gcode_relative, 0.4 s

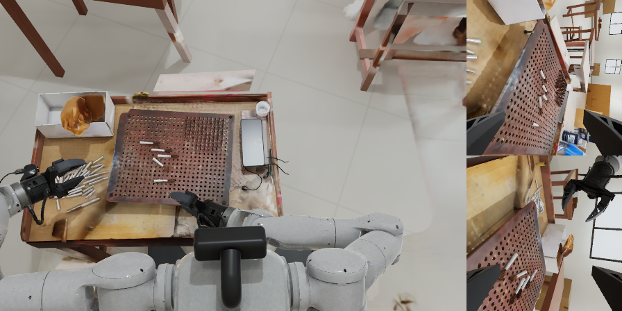R 259 143 172, 42 85 -31, 13 28 95, 89. L 353 439 172, 55 -72 -43, 26 -35 90, 89. Camera -49 -5 1299, 36 0 -93, -2 -100 0

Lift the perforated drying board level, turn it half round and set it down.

T1 G91 G1 X0.5 Y0.1 Z0.4 A0.0 B0.0 C0.0 S89.7
T2 G91 G1 X0.0 Y0.0 Z0.2 A0.0 B0.0 C0.0 S89.6
